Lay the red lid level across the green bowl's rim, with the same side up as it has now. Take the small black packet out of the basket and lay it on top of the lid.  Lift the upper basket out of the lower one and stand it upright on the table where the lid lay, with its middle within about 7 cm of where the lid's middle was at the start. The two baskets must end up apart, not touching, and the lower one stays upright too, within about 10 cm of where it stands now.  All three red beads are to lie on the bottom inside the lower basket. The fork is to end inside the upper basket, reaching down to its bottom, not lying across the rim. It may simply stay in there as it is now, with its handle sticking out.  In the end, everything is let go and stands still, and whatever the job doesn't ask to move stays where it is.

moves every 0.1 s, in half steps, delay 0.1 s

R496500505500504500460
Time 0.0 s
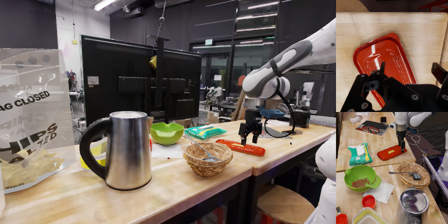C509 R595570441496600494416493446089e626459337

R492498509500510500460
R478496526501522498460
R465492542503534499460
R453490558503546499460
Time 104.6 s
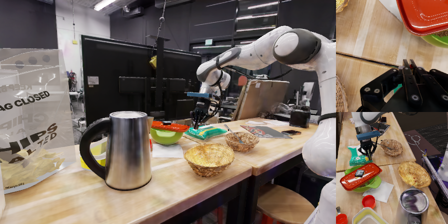C509 R536561475471591469427500569008e604471389

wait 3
R499492493502498501493
R499486482504496500493
R497474455508490497493
R501464431511484494493
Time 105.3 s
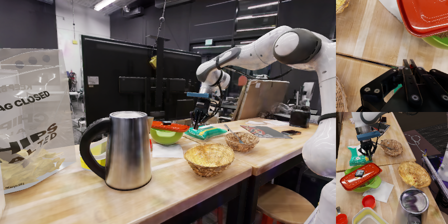C509 R535560473472591469426500568008e604469387

R504462425512482492493
R506470414515478491493
R510478406517476492493
R511486398517474490493
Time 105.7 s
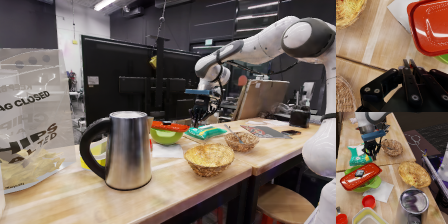C509 R534555462478593471421501561008e603465378

R511492424516480494493
R509494423518478494493
R510498421518478494493
R507498412520474493493
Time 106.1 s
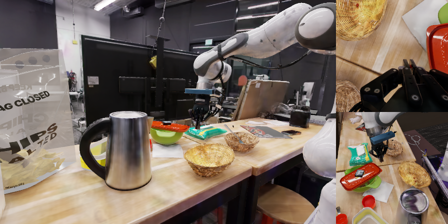C509 R534555450485595474416502554008e603461367

R506498431517480496493
R507494427519478497493
R509494423519476497493
R506494414520474498493
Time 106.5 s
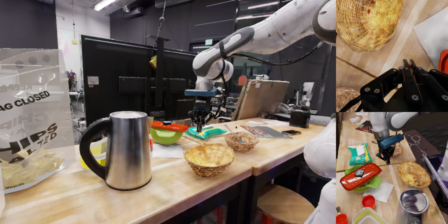C509 R534555438491597478411502545008e604459355

R503494432518478499493
R503492427520478500493
R503492423520476500493
R502494414520474500493
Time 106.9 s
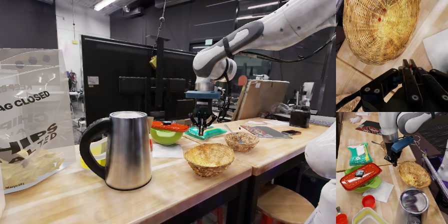C509 R534555426497599484407503536008e605458343

R499492430516480503493
R500496428518480503493
R498502423517478505493
R494508413517474505493
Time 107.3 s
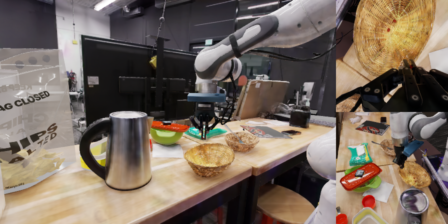C509 R535556415501600491404504528008e608459331

R493504430515478506493
R494518437512482507493
R492534442512484507493
R492536453509486508493
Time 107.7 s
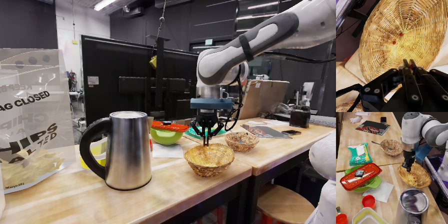C509 R535560405503600497402504521008e611461322

R490542461508488508493
R490540472505490509493e520504489
R488538477502492510493e514500497
R484532480502492510493
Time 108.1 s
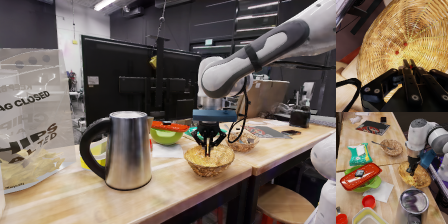C509 R536568400504600500402503517008e613462319

R482520486501494509493
R479516489501494509493
R478514491499496508493
R477514492499496508493
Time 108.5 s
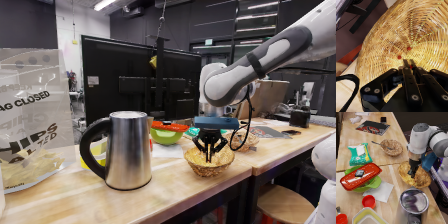C509 R537572399503600502401503516008e613462319

R475512492499496508493
R475512493497496507493
R475514493496496509493
R475512493496496509493
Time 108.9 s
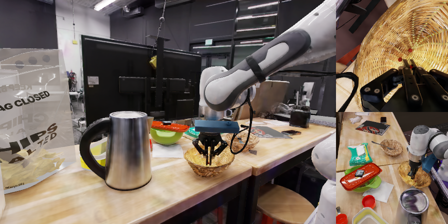C509 R537575399503600502401503516008e612462320

R476508494499496508493
R475502493499496508493
R475496493499496508493
R476494494499496508493
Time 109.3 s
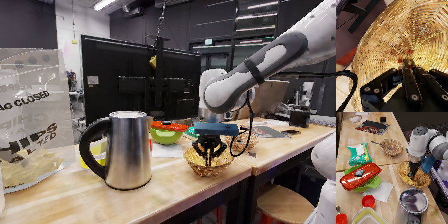C509 R537576399503600501401503516008e612462321

R476494494499496508517
R476494494499496508517
R481496494498496506517
R487496495498496506508
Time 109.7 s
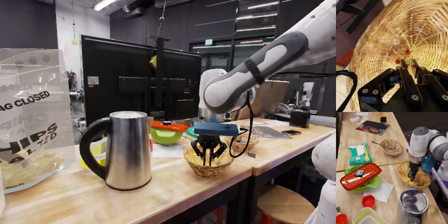C509 R535576399501600502401501515025e612462321

R492498499
R496498500
hold
hold
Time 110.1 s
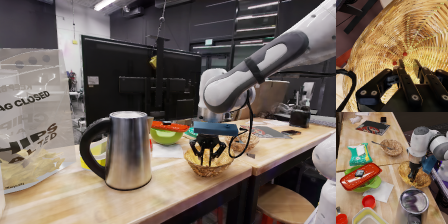C509 R534576398499600501401499514025e612461321

hold
hold
hold
hold
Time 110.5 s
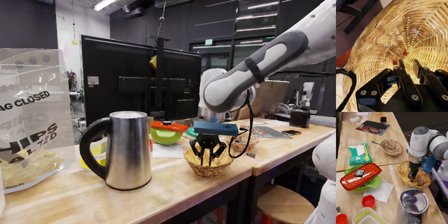C509 R534576398499600501401499514025e613461321

R500488500500500500520
R500476500500500500520
R500444500501500498518
R503416499499500497509
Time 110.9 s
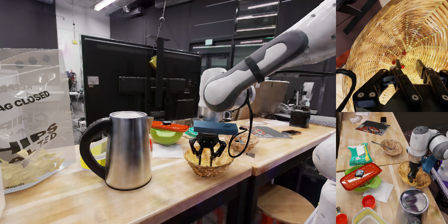C509 R533574399498600501401498514045e613462321

R506382496
R510360496
R515360496
R519368497505500493500
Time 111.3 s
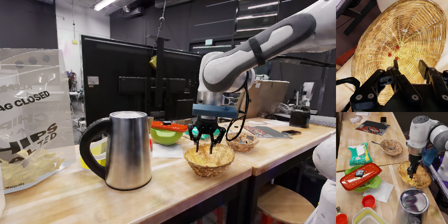C509 R531557399496600499401497514045e616463317

R520400498503500493500
R522428499503500493500
R522460499501502492500
R522480500502502490500
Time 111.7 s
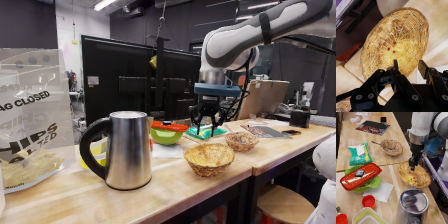C509 R531545398495600499401496514045e618464314

R522490500502502490500
R522492500502502490500
R522492500502502490500
R522492500504502491500
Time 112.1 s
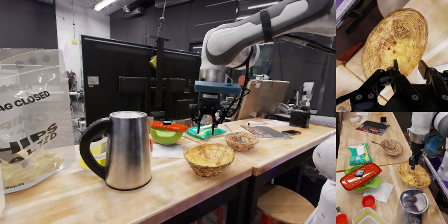C509 R532544398497600499401497513045e618464314

R517492501503502493500
R511494500
R506496501
R504498502
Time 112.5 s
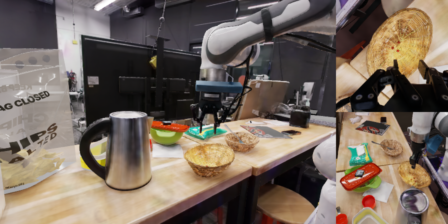C509 R534543398500600500401500513045e618464313

hold
hold
hold
hold
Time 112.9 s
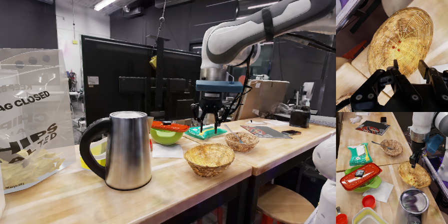C509 R534543398500600500401500514045e618465313

hold
hold
hold
hold
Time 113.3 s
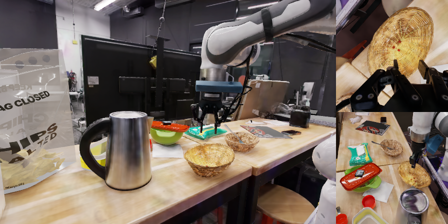C509 R534543398500600501401500514045e618465313

hold
hold
hold
hold
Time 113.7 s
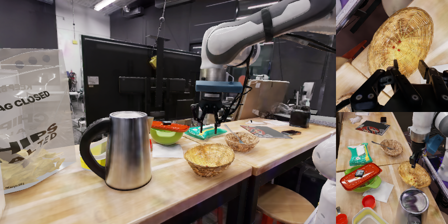C509 R534543398500600501401500514045e618465313

hold
hold
hold
hold
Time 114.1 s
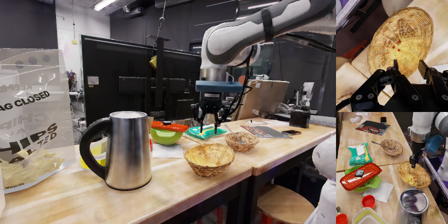C509 R534543398500600501401500514045e618465313

hold
hold
hold
hold
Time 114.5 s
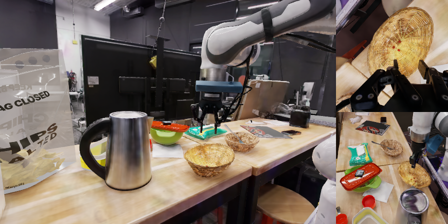C509 R534543398500600501401500514045e618465313

done
